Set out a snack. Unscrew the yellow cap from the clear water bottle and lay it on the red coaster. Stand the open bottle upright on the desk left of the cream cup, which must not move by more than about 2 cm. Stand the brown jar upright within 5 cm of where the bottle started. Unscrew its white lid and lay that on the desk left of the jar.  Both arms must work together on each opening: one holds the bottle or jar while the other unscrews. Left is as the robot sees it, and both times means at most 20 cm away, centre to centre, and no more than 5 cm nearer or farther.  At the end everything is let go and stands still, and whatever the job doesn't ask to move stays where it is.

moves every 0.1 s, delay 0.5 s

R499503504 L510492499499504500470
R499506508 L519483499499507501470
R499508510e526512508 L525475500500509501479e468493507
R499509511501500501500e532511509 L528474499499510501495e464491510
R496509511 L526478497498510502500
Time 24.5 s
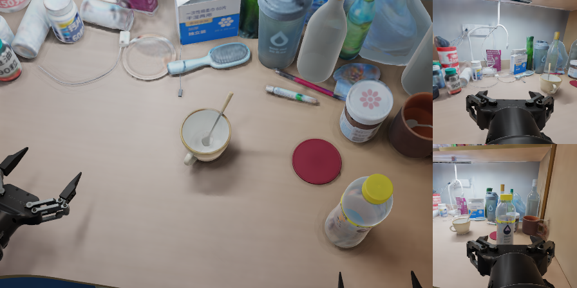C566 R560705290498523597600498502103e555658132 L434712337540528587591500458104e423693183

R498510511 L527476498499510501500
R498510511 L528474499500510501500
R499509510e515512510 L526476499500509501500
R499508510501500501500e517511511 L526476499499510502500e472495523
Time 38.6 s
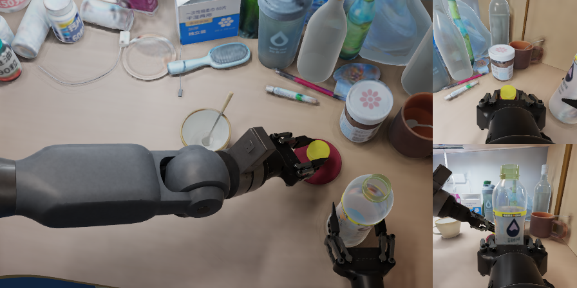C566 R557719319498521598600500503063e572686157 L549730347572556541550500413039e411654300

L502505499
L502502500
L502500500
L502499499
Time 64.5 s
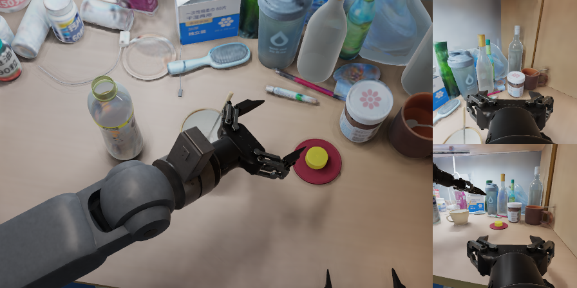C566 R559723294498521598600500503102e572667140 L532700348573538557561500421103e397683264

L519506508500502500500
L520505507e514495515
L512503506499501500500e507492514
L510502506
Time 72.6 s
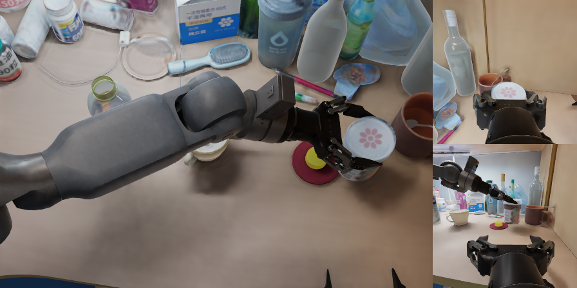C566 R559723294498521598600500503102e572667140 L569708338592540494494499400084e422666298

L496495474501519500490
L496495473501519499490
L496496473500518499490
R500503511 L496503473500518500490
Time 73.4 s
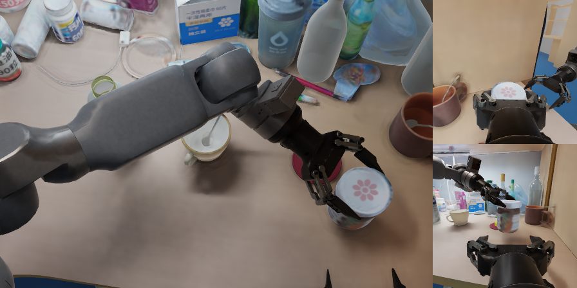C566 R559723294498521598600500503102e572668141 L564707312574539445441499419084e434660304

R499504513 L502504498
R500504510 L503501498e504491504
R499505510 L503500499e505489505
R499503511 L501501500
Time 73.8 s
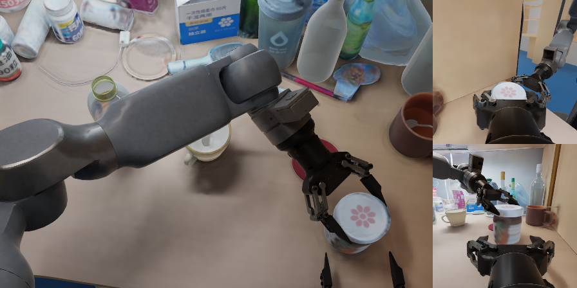C566 R559725304498521598600500503102e572675146 L563712305564539434429500430084e441660305

R499503509 L502500500
R499503508 L503500500
R499502505 L502500500
R499502505 Le504492504
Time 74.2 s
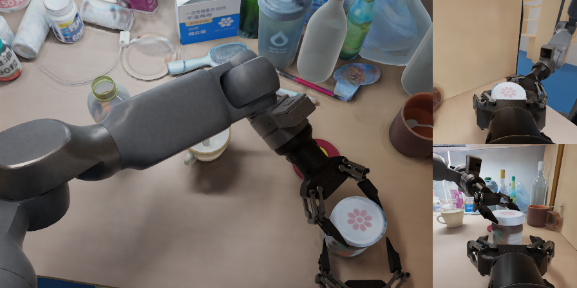C566 R559726309498521598600500503102e572679150 L562715304564539434428499430084e442660305

R499503506 Le504491504
R499503507
R499503504500500501460
R499502502500500501460
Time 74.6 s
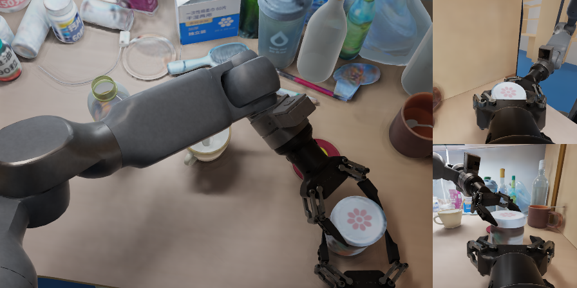C566 R559726312498520598600500502102e571682153 L563715305564539434428500430084e443659305

R499502500500500500460
R501501500500501500460
R501501501500501500460
R502501501500501500460
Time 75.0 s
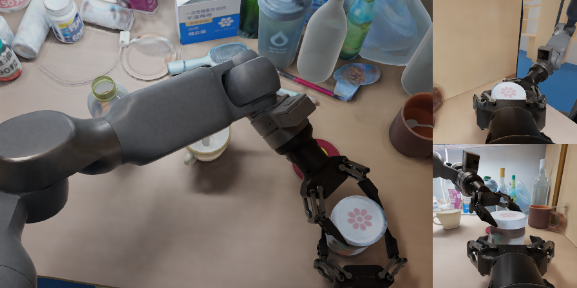C566 R559727314498520598600500503093e571683155 L563715305564539434428500430084e443657306

hold
hold
hold
hold
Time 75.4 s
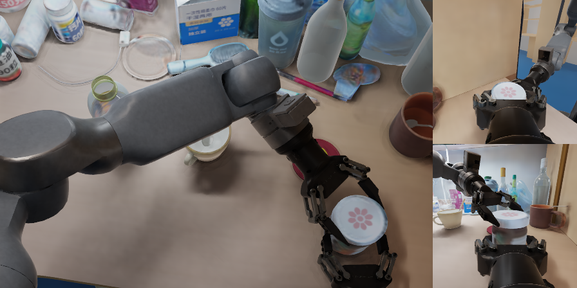C566 R558727314497520598600500503080e571684155 L563715305564539434429500430084e443657306

L501500499500496500490
L502500500500492500490
L501499500499487500490
L502499500499483500490
L501499499500482500490
L501499499500483499490
L501499499500483499490
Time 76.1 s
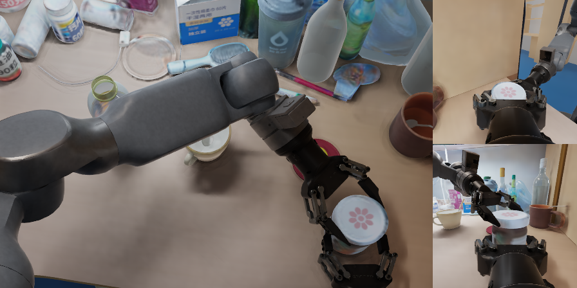C566 R558727314498520598600500502080e571684155 L564715306568539438433500426084e438657306

L500499500500483500490
L500498500500483500490
L500498500500482500490e475516480
L500499500500482500490e478519479
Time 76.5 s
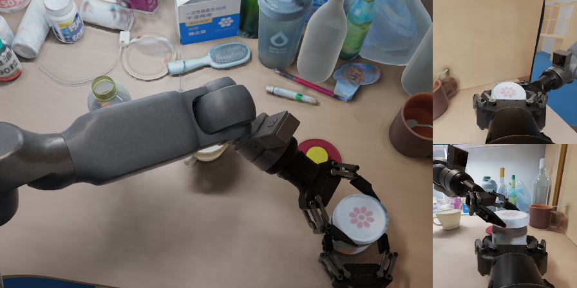C566 R558727314498520598600500502080e571684155 L565715307581539455452500413084e426659303

L500498500500482499490
L499498501500483499490
L499498501500483500490
L499498502500482500490
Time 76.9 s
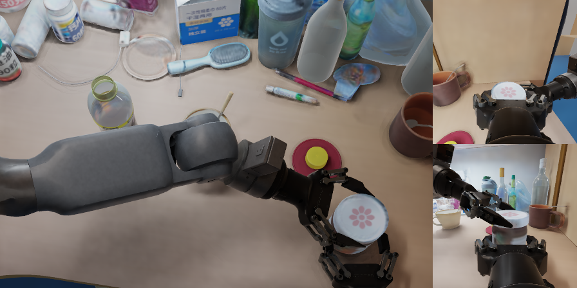C566 R558727314498520598600500502080e571684155 L565715309590539481479500402084e413663296

L498498502500482499490
L498498502500482499490
L499498502500482500490e505526477
L499498502500482500490e510528476
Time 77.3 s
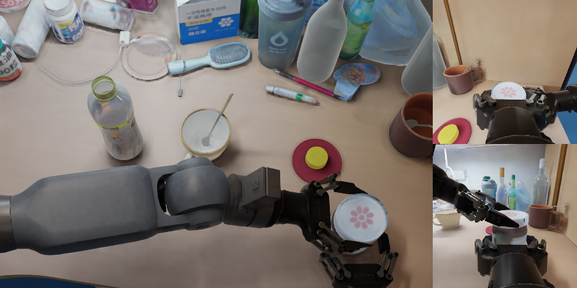C566 R559727314498520598600500502080e571684155 L565715310592539506506500400084e408670288

L499498502499482499490
L498498503500482499490
L498497503500482500490
L499496502500490500490
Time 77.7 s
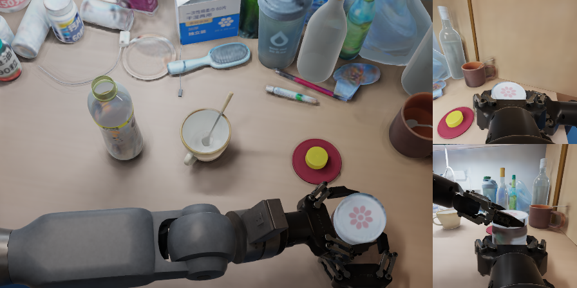C566 R558727314498520598600500502080e571684155 L564715312588539527529500404084e408677282

L499493501
L498496501
L499498501
hold
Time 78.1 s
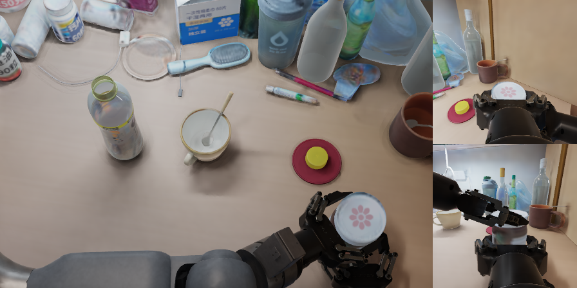C566 R558727314498520598600500502080e571684155 L563714313578539550554500416084e413687273

L498500501
L498501501
hold
hold
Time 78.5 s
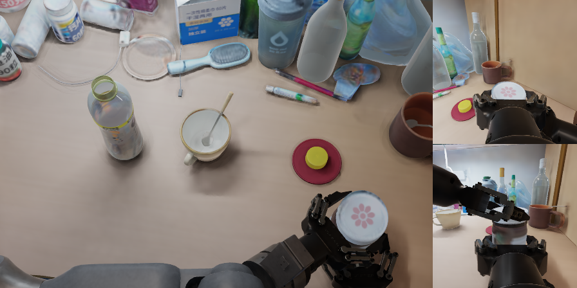C566 R558727314498520598600500502080e571684155 L563712313575538554558500419084e416690271

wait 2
L499495501
L499489501
L491484503
L482482506
L473487510
L470493510e468481503
R500500499500500500524 L468498510e467479500
R500500499500500500523 L469498510
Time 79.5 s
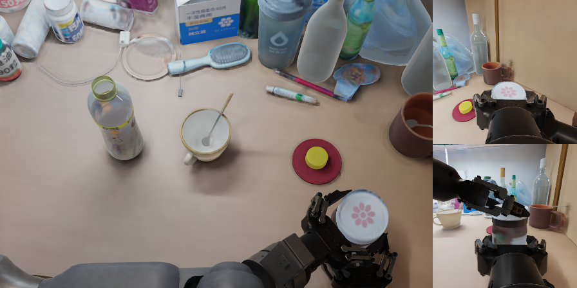C566 R558727314497520598600500502080e571684155 L562710313575539553558500419084e415689271

R500500499500500500520 L471504509
R499499499500500500507 L471510510
Re505498500 L477520507
Re506499501 L483527506
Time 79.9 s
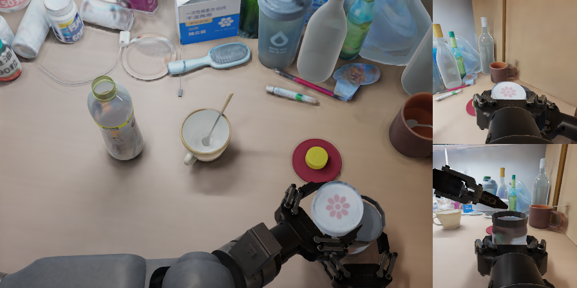C566 R558727314498520598600500502082e571684155 L549707316575539554558500419084e402683271

R498496492 L489534504
R499492484 L491535505e498507487
R500496488 L495522503e500507490
R501494486 L497519503
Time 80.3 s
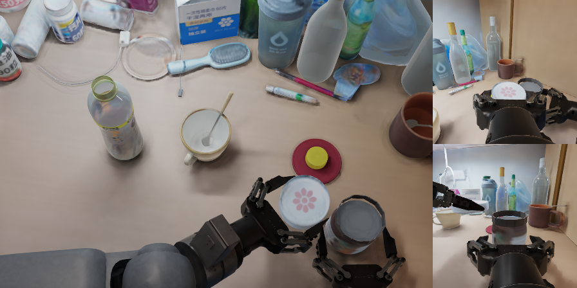C566 R559728314498521598600500502102e571684155 L539710319575538554558500419084e392677268

R501491482 L500516503
R501493480 L499520502
R501494487 L500514501
R501495490 L501510501
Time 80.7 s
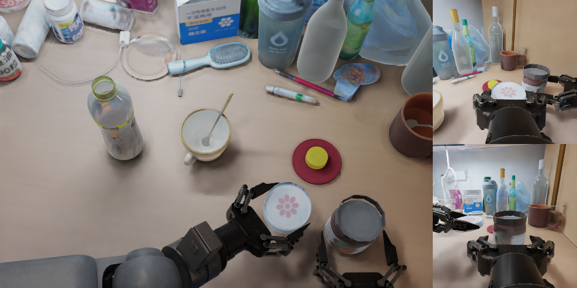C566 R558727310498521598600501502102e572680151 L534724320575540553558500419084e390677264

R501495491 L501509501
R500496491 L501509501
R501496492 L501507501
R501497494 L502506500
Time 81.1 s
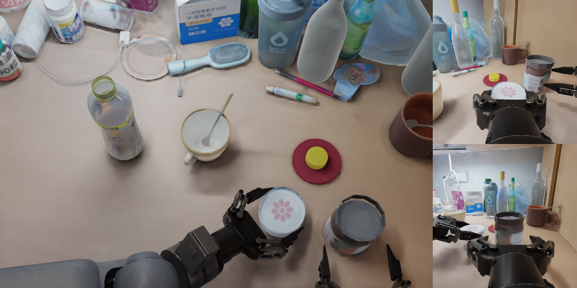C566 R558724303498521598600501502102e573675146 L533730320575539554558500419084e390678262

R501497494 L502506500
R501496493 L502506501
R501497494 L501505501
R501498498 L501501501e502504495
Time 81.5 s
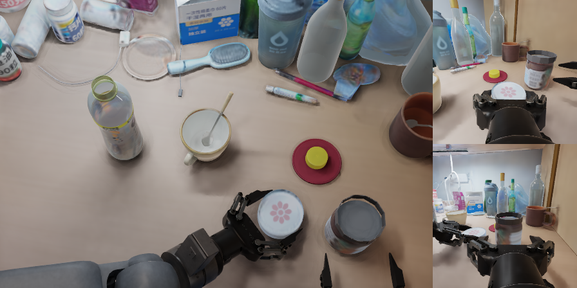C566 R558723300498521598600501502102e573672144 L533733321575539554558500419084e391679262

Le501504495
L502499501
L502498501
L502499501
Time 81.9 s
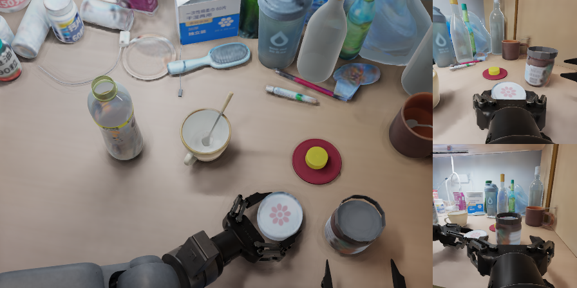C566 R558722297498521598600501502102e573669142 L533736321575539554558500419084e391680262

hold
hold
hold
L500499500500500500520
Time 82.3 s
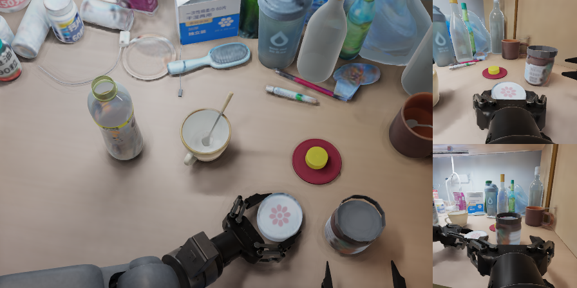C566 R558722297498521598600501502102e573669142 L534736320575539554558500419084e392681261

L500500500500500500520
L499500500500500500517
L499500499500500500506
L498494498
L496488497
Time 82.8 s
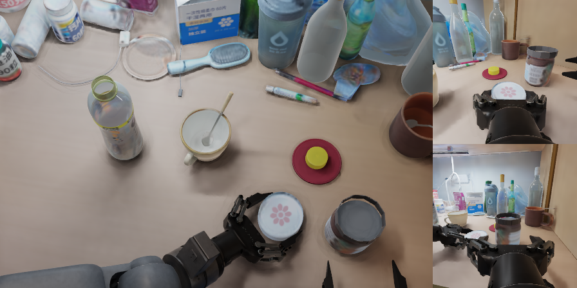C566 R559721297498521598600500502102e574669142 L534736321575539554558500419085e392681261

L491477496
L488469494
L489463492
L490462491
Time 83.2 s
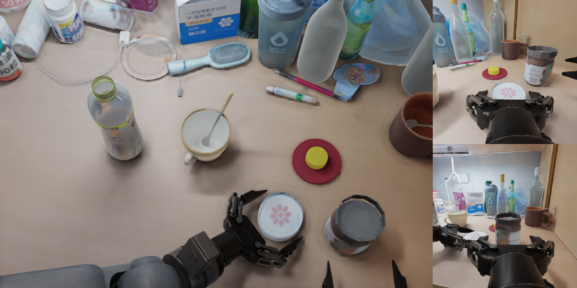C566 R559721297498521598600500502102e574669142 L534736320575538554558500419103e391680260

L492471494e488491492
L495480496e492496493
L497492497
L499498498
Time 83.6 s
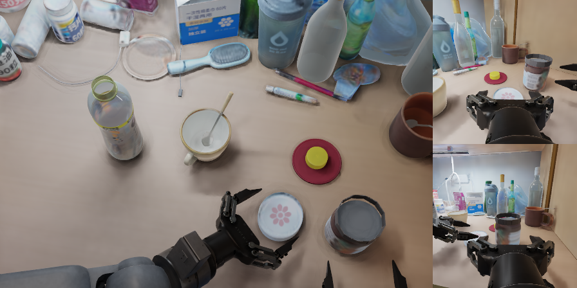C566 R559721297498521598600500502102e574669142 L529725318575539554558500419103e386676259

L498501500
hold
hold
hold
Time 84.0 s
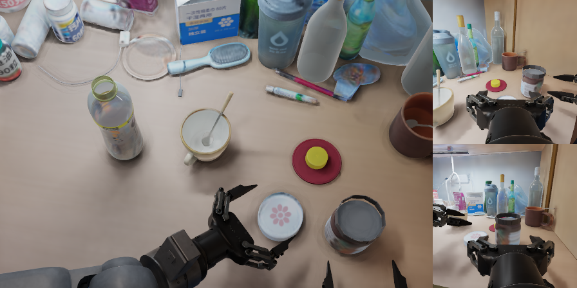C566 R559721297498521598600500502102e574669142 L528716316575538554558500419103e383673257

hold
hold
hold
hold
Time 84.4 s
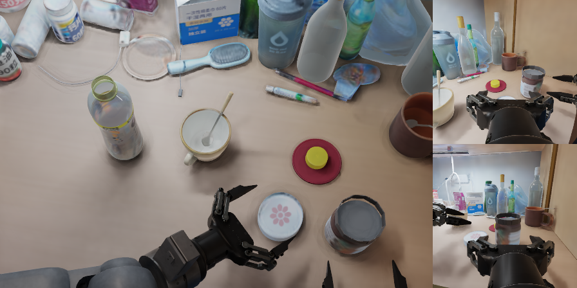C566 R559721297498521598600500502102e574669142 L527716316575538554558500419103e382673257

hold
hold
hold
hold
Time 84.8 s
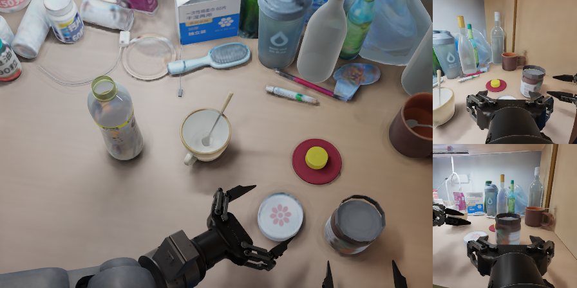C566 R559721297498521598600500502102e574669142 L527716316575538554558500419103e382673257

done
